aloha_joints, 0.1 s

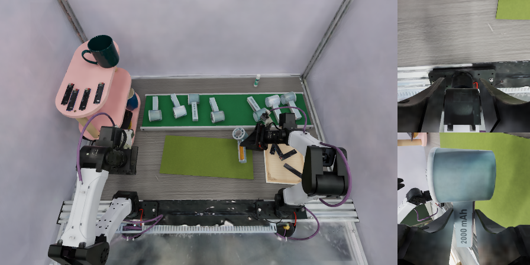R joints -4 86 41 -21 -58 16, 259 -170 106, 27 84 -48, 4 -51 -86, 27. L joints -4 46 58 -81 -1 -2, 116 298 185, 34 -2 -94, -5 -100 0, 46. Camera -166 16 966, 49 2 -87, 0 -100 -2
[-0.076, 0.806, 1.005, -1.419, -0.009, -0.030, 0.52, -0.072, 1.504, 0.717, -0.360, -1.019, 0.285, 0.31]

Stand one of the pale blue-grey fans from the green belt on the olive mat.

[-0.076, 0.806, 1.005, -1.419, -0.009, -0.030, 0.52, -0.085, 1.635, 0.545, 0.008, -1.148, 0.259, 0.14]
